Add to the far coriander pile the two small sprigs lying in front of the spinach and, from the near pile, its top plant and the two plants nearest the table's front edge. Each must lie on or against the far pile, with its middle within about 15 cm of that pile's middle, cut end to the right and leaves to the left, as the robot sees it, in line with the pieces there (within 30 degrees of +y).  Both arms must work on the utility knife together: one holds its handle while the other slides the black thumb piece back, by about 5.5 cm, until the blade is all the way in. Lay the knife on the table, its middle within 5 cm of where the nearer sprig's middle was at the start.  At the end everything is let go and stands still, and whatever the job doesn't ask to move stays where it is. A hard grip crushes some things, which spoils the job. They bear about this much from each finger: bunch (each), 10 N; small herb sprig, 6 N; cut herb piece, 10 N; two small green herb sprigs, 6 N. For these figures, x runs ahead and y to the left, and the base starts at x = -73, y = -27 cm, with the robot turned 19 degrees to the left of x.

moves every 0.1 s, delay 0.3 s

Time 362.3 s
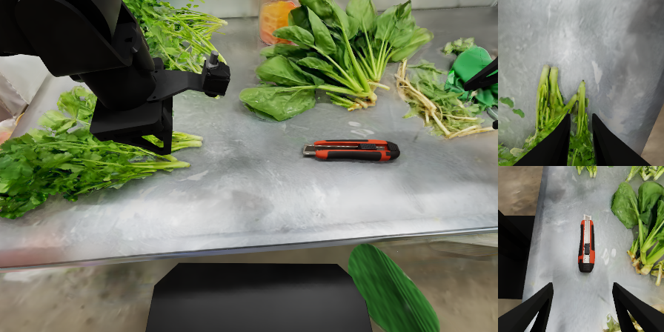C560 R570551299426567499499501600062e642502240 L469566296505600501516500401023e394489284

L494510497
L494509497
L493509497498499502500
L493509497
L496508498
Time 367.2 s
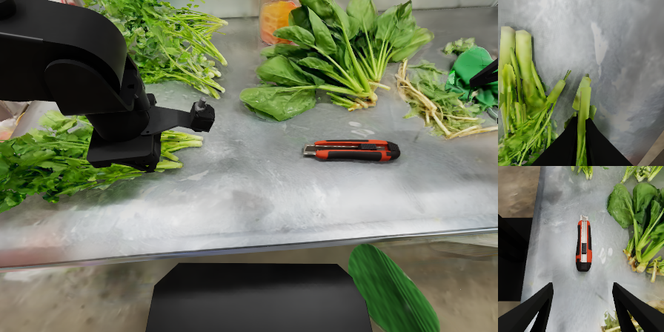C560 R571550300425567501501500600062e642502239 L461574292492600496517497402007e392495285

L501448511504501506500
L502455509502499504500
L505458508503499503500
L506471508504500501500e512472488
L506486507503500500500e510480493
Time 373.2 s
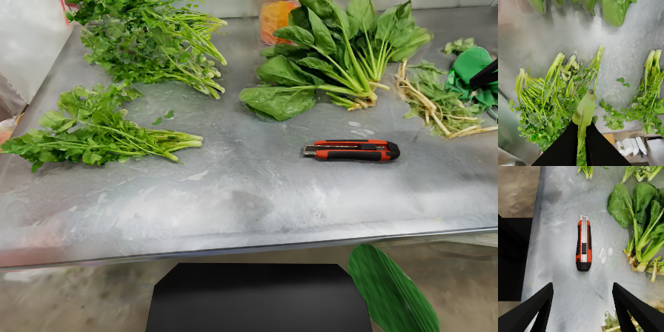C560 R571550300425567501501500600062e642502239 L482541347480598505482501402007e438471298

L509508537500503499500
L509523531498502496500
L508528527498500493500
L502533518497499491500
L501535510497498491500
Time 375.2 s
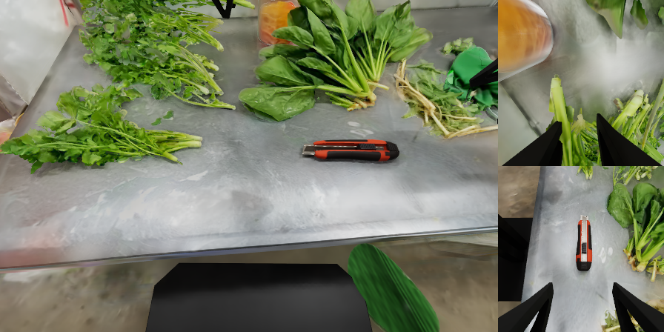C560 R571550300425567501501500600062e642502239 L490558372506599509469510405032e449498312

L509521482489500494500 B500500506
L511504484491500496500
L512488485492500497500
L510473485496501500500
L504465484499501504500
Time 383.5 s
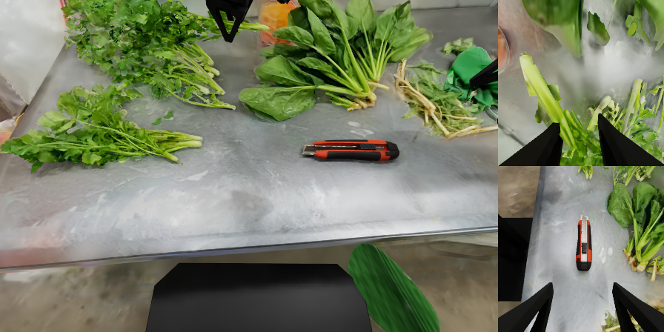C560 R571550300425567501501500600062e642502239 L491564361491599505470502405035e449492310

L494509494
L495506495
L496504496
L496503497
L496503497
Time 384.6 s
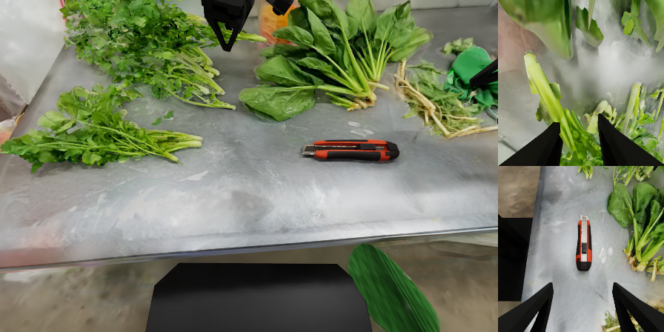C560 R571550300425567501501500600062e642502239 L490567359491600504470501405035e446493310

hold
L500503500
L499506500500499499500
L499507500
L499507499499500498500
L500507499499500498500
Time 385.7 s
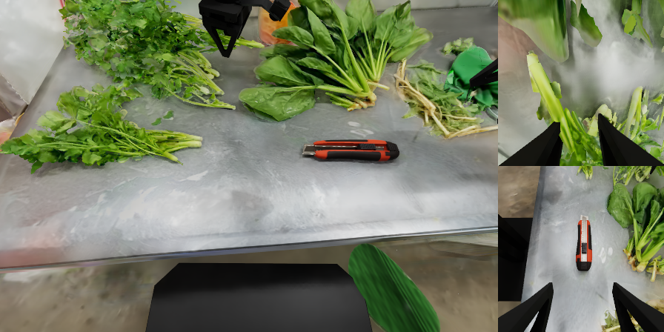C560 R571550300425567501501500600062e642502239 L489570358494600503470501405035e444496310

hold
hold
hold
hold
L499495499500499502500
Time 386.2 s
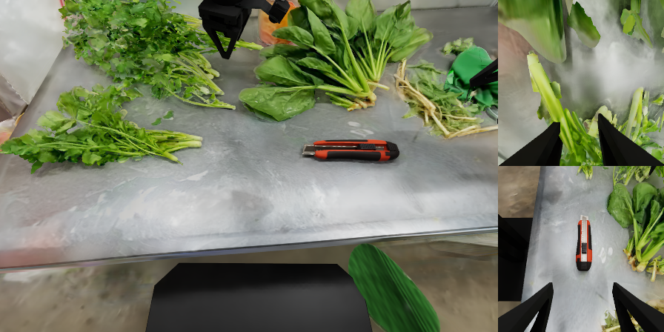C560 R571550300425567501501500600062e642502239 L489571358494600503469501405035e443497311

L498489497501498504500
L497488494502499505500
L497487491502501504500
L496491491501501503500
L495494492501500503500
L496495493501500503500
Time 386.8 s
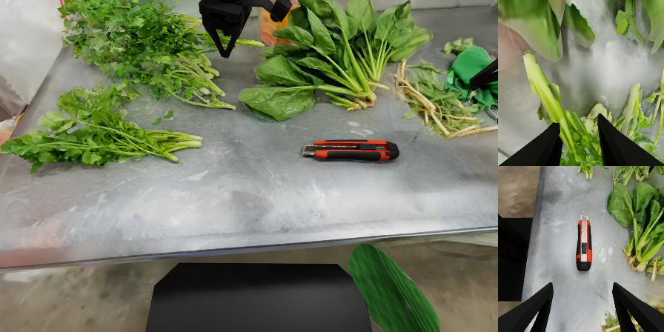C560 R571550300425567501501500600062e642502239 L489569357491600503471500404035e443495310

L497494492501501503500
L496494493
L497494494
L497495497
L498496499
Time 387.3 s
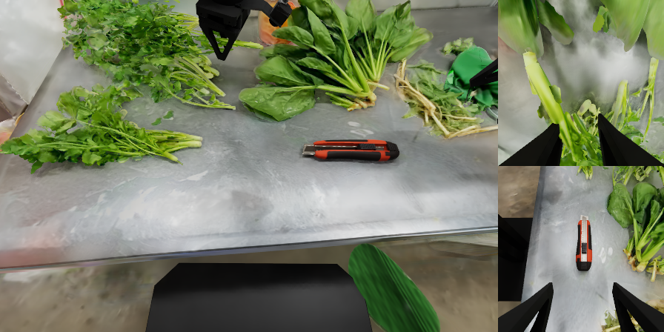C560 R571550300425567501501500600062e642502239 L487568353487599504471500404035e441492309

L499495501
L499495501
L499495501
L499495501
L499496501
hold
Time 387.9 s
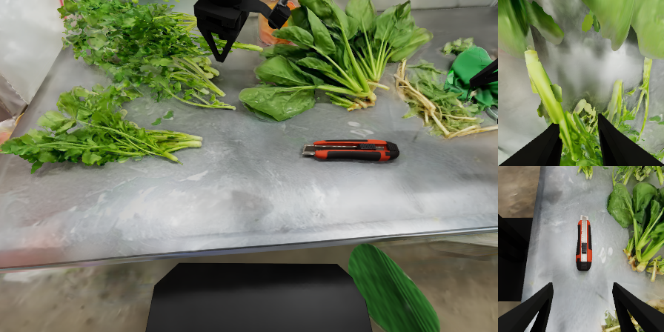C560 R571550300425567501501500600062e642502239 L487568351487599504471500404035e439491309

hold
hold
L500494500501500502500
L500487500502501504500
L502483501502501504500
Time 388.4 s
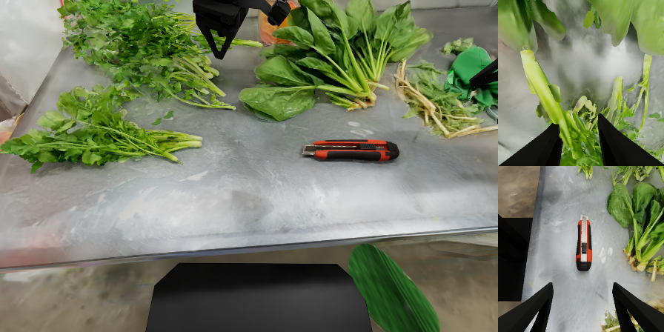C560 R571550300425567501501500600062e642502239 L486566352486599504471500404035e440490308

L504483500502501504500
L506482500502502504500
L507477499501502503500
L506469500501501503500e517474490
L505463501502501503500e520470487
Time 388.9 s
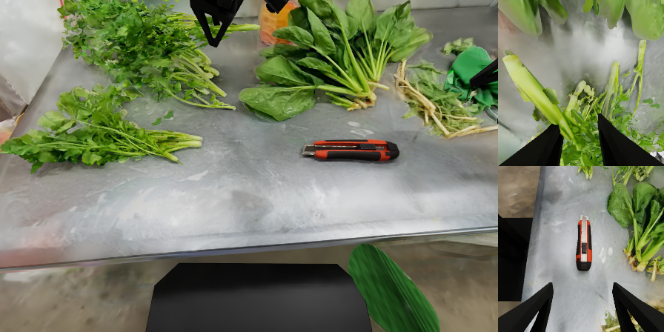C560 R571550300425567501501500600062e642502239 L485560352480598506472500404035e441485306

L503458505504500504500
L504459505503499503500
L503462505503499503500
L504464505503500503500
L504477505503500502500
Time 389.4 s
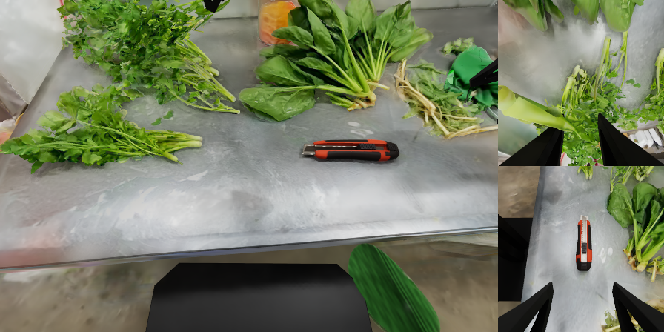C560 R571550300425567501501500600062e642502239 L486543349476597506470499405035e447473301

L504492506503499501500e512493495
L503502503e508499499
L501500504
L503497503
L504498503
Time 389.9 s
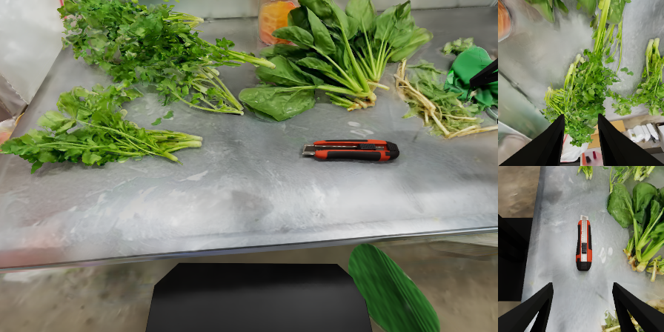C560 R571550300425567501501500600062e642502239 L487532350475596507470499405035e451466297

L503498503
L502499502
hold
hold
hold
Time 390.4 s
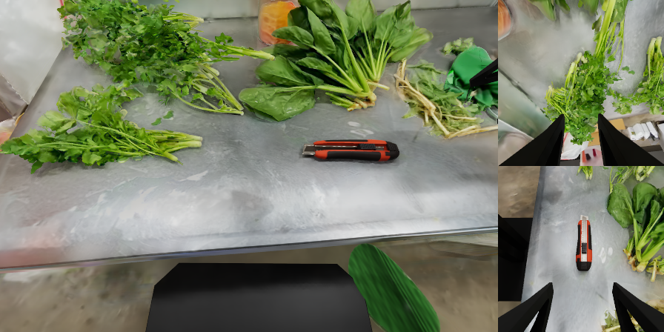C560 R571550300425567501501500600062e642502239 L487532350473596508470500404035e452466297

L507508494499502497493
L514515486498505493493
L520522476494508490500
L518528472492508489500
L515531475493507490500
L512529476493506492500
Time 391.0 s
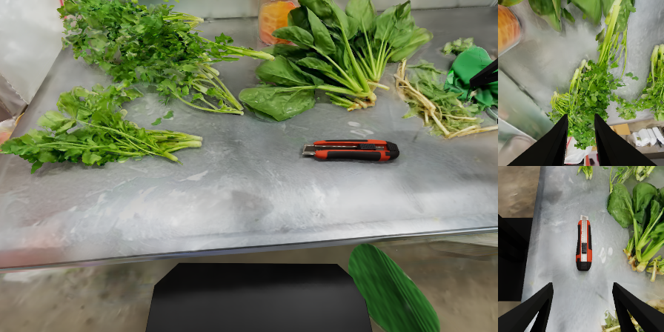C560 R571550300425567501501500600062e642502239 L491533349479597511467503406027e451466297

L509524480494505493500
L506521484495505495500
L502517487495503496500
L500516491496502497500
L499515493497501498500
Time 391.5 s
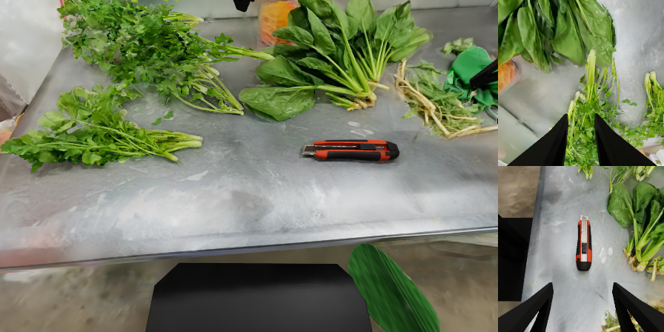C560 R571550300425567501501500600062e642502239 L499542341493600506458503409027e445471300

L499516492496500498500
L499516492496501498500
L498515493497501498500
L498515493497501497500
L499514492496501498500
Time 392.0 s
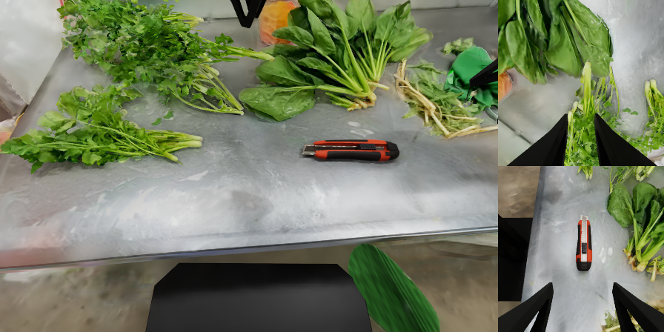C560 R571550300425567501501500600062e642502239 L500546339497600504457502410027e443474301

L498512493496501499500
L498509494497501499500
L499508494
L498507495
L498508494
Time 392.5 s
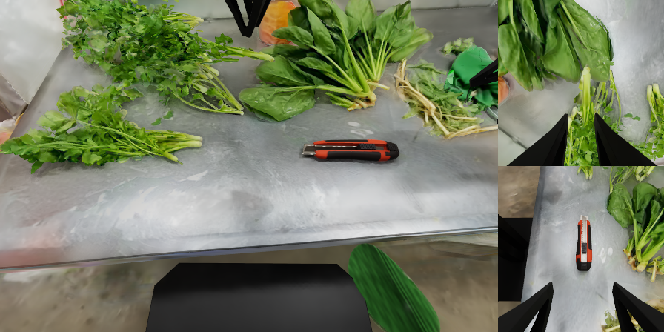C560 R571550300425567501501500600062e642502239 L500549338499600503456502410027e442477302

L498508495
L498506496
L499503498
hold
hold
hold
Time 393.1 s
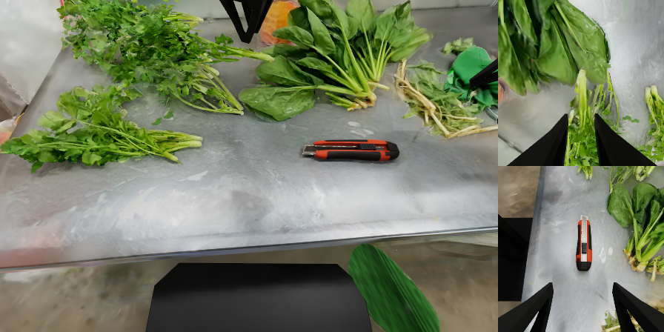C560 R571550300425567501501500600062e642502239 L500551337499600501456501410027e441478303

hold
L498507500
L497514500
L497512499
L498510499
L499508500
L499507500
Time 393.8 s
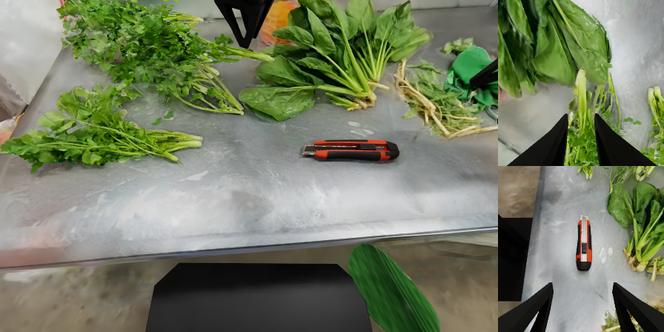C560 R571550300425567501501500600062e642502239 L499554337499600501456501410027e440479304

L500508499
L500507500e497509503
L501506499e497509503
L500508499
L500507500
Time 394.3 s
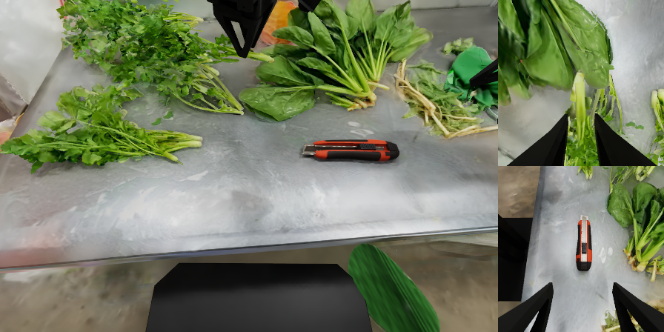C560 R571550300425567501501500600062e642502239 L499557337500600501456501410027e439482305

L500506500
L500504500
hold
L500500501500500500480
L500500500500500500480
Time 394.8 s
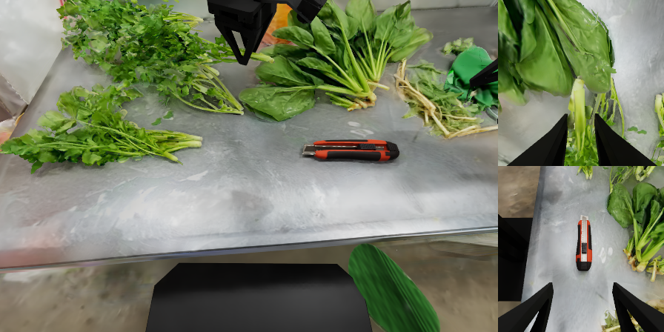C560 R571550300425567501501500600062e642502239 L499560337499600501455500410027e438485306

L500500501500499500491
hold
hold
hold
hold
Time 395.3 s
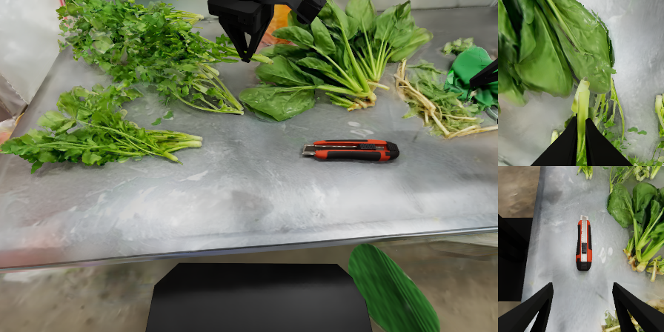C560 R571550300425567501501500600062e642502239 L499561337500600500456500410007e438485306

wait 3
L501497500
L501494500
L500490501501500501500
L500485502503501502500
L500478503504501504500
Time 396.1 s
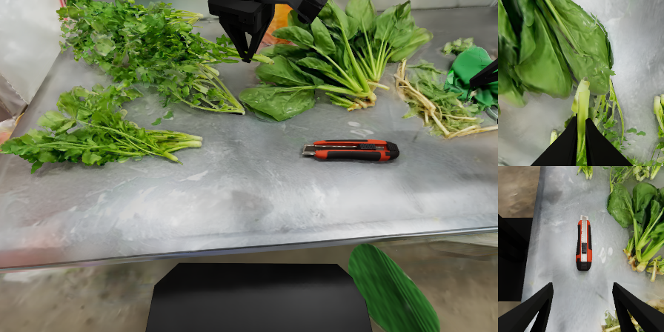C560 R571550300425567501501500600062e642502239 L499560337500600499456500410007e438485306

L500475502503500506500
L502474504505501507500
L504474506506501507500
L503473507505500507500
L503473510505500508500
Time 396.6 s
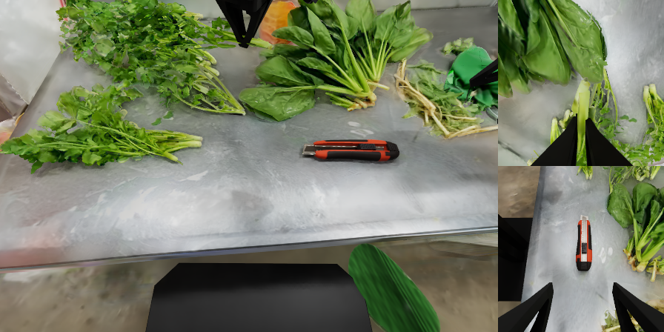C560 R571550300425567501501500600062e642502239 L498552336495600502456499410007e440479303

L503482509504500505500e521482491
L503492506503499502500e513490494
L499498504502499502500
L500499503
L500499503
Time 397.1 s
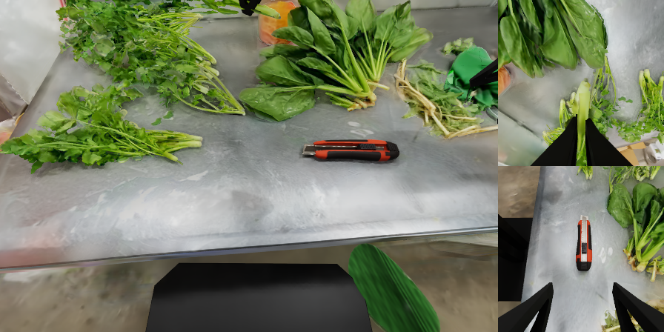C560 R571550300425567501501500600062e642502239 L499542338487599506455500411007e447470300

L500499503
L501499502
hold
hold
hold
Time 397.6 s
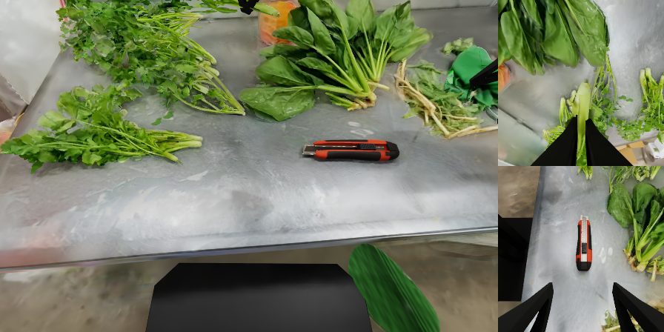C560 R571550300425567501501500600062e642502239 L499542339486599507456500410007e448470299

hold
hold
hold
hold
hold
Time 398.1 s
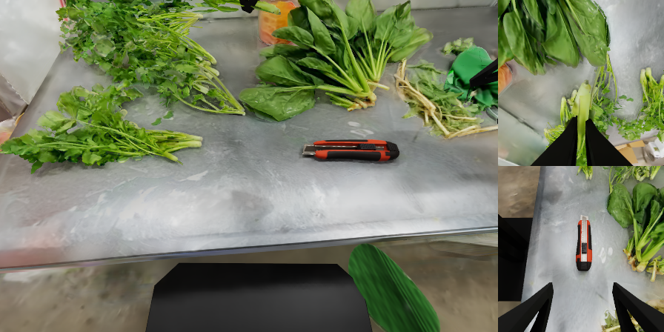C560 R571550300425567501501500600062e642502239 L499542339486599507456500410007e449469299

hold
hold
hold
hold
hold
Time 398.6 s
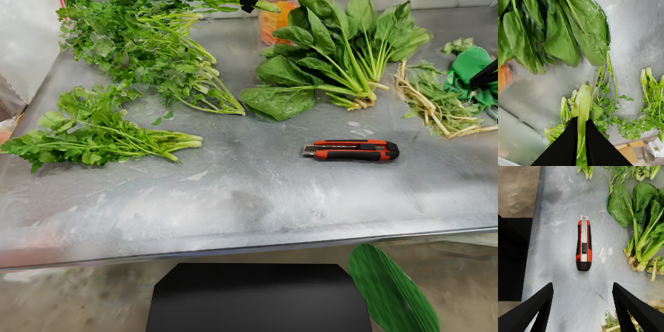C560 R571550300425567501501500600062e642502239 L499542339485599507456500410007e449469299

hold
hold
hold
hold
hold
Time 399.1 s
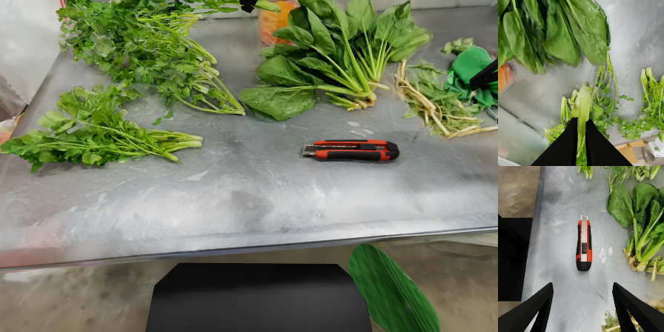C560 R571550300425567501501500600062e642502239 L499542339485599507456500410007e449469299

hold
hold
hold
hold
hold
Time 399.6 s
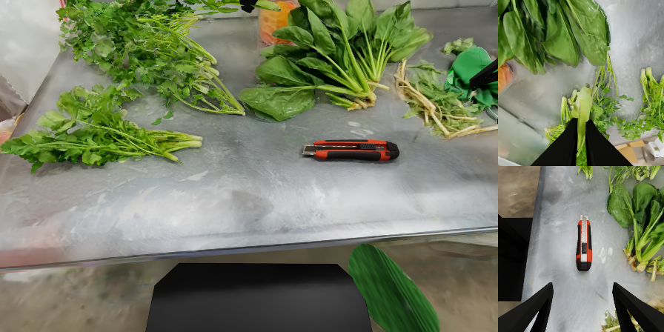C560 R571550300425567501501500600062e642502239 L499542339485599507456500410007e449469299

hold
hold
hold
hold
hold
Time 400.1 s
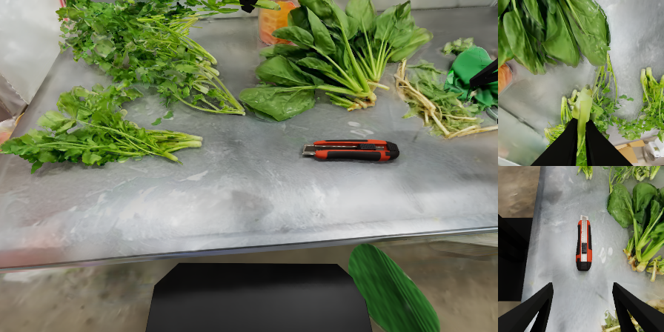C560 R571550300425567501501500600062e642502239 L499542339485599507456500410007e449469299

hold
hold
hold
hold
hold
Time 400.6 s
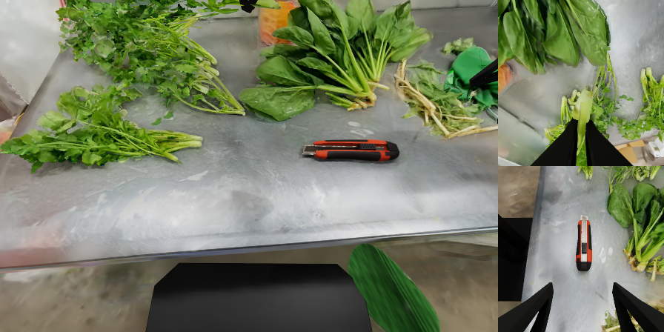C560 R571550300425567501501500600062e642502239 L499542339485599507456500410007e449469299

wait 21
L496495509502499503500
L493489519503498506500
L491487529503495506500
L489490535503493505500
L488494533503493504500
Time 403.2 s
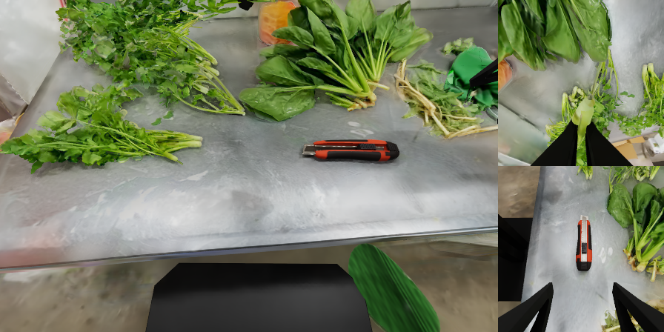C560 R571550300425567501501500600062e642502239 L498541340483598509455500411007e449469299

L487501533502493502500e520513508
L487510532499493501500e520523513
L485514533499492501500
L487518532500492500500
L487518530500492500500
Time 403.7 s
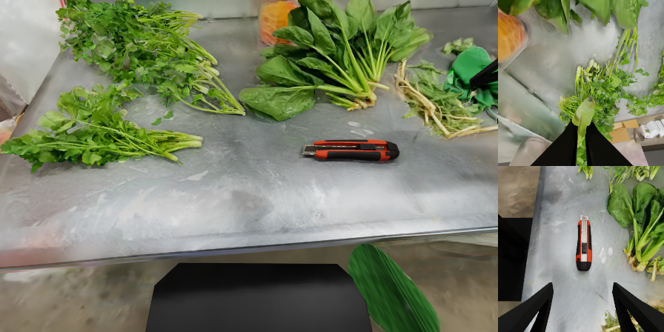C560 R571550300425567501501500600062e642502239 L492535356472595513462501407007e460471300

L492522521499495499500
L494527513500497498500
L496529505
L504527498496499494500
L498521497496499497500
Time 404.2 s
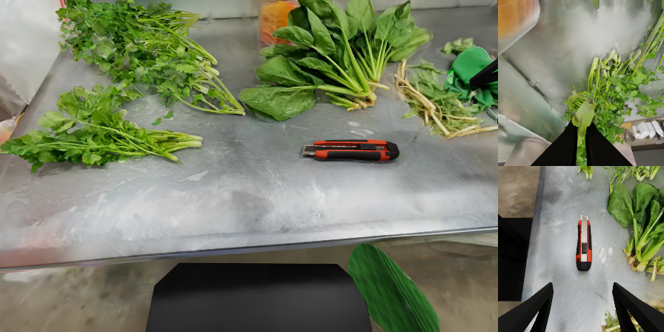C560 R571550300425567501501500600062e642502239 L488540368471595510470501405007e469483305

L497520497497499497500
L497519498498500497500
L498517496496500496500
L499519495496500497500
L499519496496500497500
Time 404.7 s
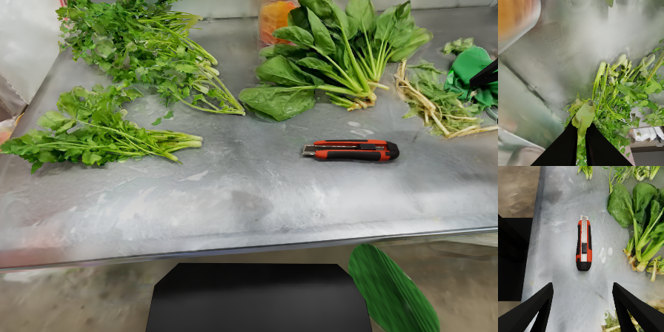C560 R571550300425567501501500600062e642502239 L487547371471595512472503404007e467487307

L498518495496500498500
L498519496497499497500
L498518496497500497500
L498518495496501497500
L498517495496500498500
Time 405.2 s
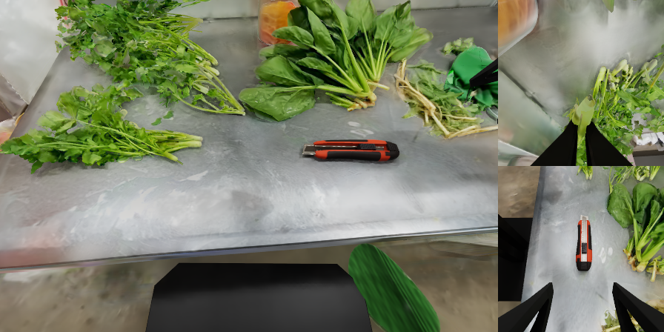C560 R571550300425567501501500600062e642502239 L487551371473596511472503404007e465489308

L498514495497500498500
L498511496497500498500
L497510496497500499500
L498510496497499498500
L499510496497500498500
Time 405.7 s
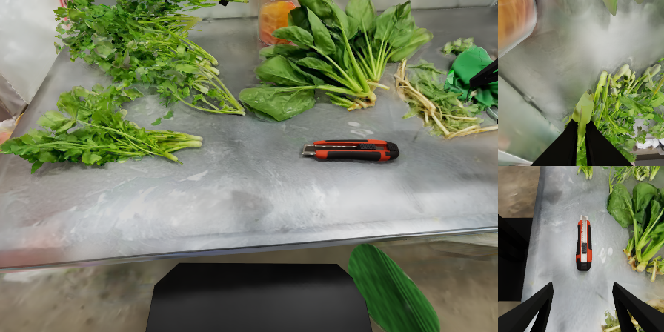C560 R571550300425567501501500600062e642502239 L487553370475596510471503404007e464490309

L497508497
L499505498
L501503498
L502502499
hold
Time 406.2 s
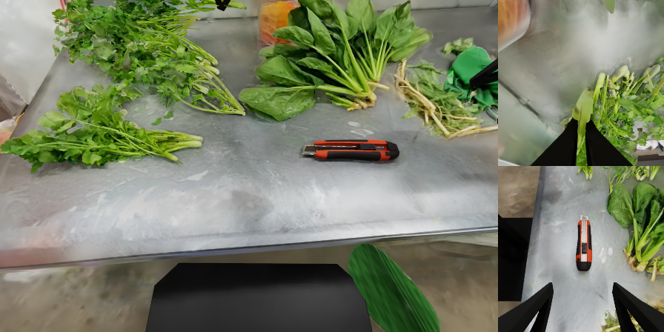C560 R571550300425567501501500600062e642502239 L486555370475597508472501404007e463491309

hold
hold
hold
hold
L500503500
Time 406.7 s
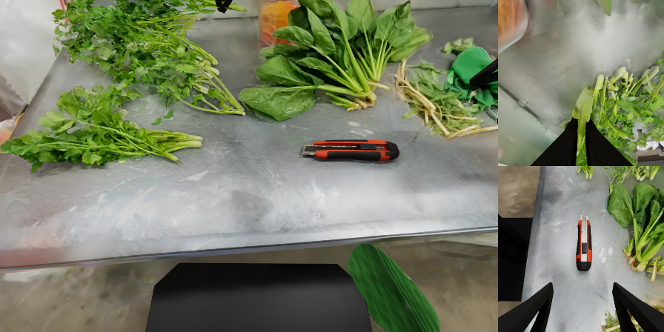C560 R571550300425567501501500600062e642502239 L487556369476597507471500404007e463492310

L500506500
L499509500
L498510500
L497507499500500501529
L497503500500500501529
L497501500500500501518
L498500501
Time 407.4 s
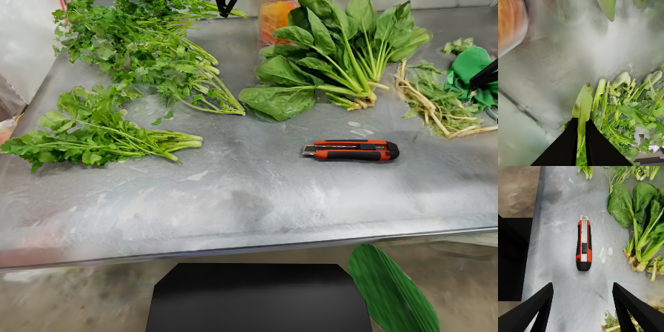C560 R571550300425567501501500600062e642502239 L487558369477597507472501404013e462493310

L498500500
L498500500
hold
hold
hold
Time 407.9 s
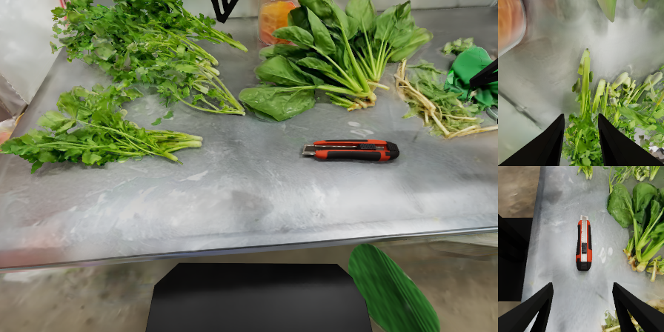C560 R571550300425567501501500600062e642502239 L487559369477597507472500404035e462493310

L500495500
L501490500
L501488500
L502484502
L505476501502500499500
L506471500501500498500
